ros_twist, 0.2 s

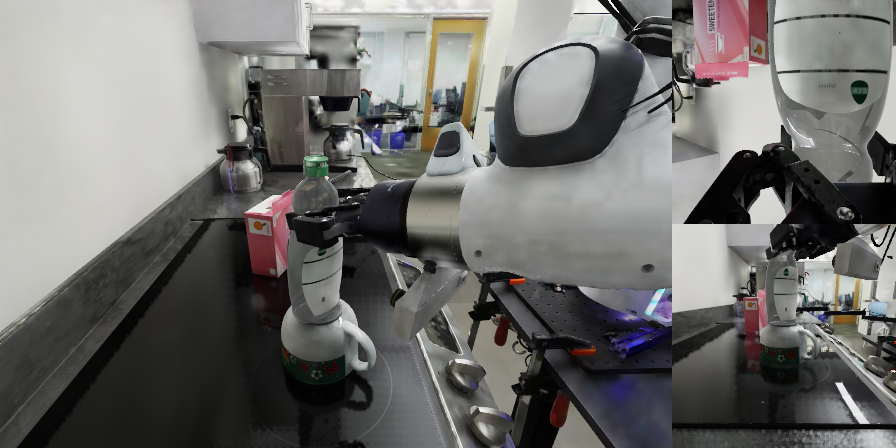R 589 113 241, 68 -69 -25, 71 70 0, 60. Camera 573 511 403, -3 -91 -40, -100 4 0

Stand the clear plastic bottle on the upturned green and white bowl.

twist: {linear: {x: 0.007, y: 0.004, z: 0.015}, angular: {x: -0.01, y: -0.02, z: -0.01}}
gripper: {position: 0.027}
